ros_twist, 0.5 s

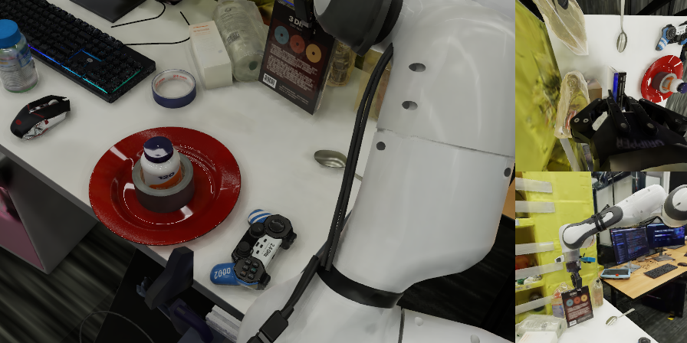R 576 397 175, -22 3 -97, -96 14 22, 21. Camera -229 -17 875, 53 35 -77, 56 -83 1

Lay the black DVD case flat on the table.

twist: {linear: {x: 0.001, y: -0.001, z: -0.001}, angular: {x: 0.00, y: 0.00, z: 0.00}}
gripper: {position: 0.000}
